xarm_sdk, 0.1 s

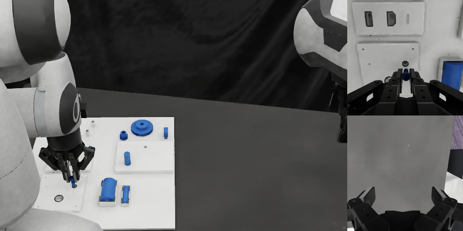R 335 -253 315, 2 -2 -100, -100 1 -2, 85. L 364 311 65, -7 -2 -100, 11 -99 1, 11. Camera -340 -7 908, 74 8 -67, 10 -99 0
right.set_servo_cartesian([335.2, -253.3, 315.1, -178.6, -1.0, -90.3])
right.set_gripper_position(850)
left.set_servo_cartesian([364.3, 311.5, 64.9, 179.5, 4.3, 6.3])
left.set_gripper_position(115)

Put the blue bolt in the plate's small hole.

left.set_servo_cartesian([368.1, 312.6, 62.2, 179.7, 3.3, 6.2])
left.set_gripper_position(0)
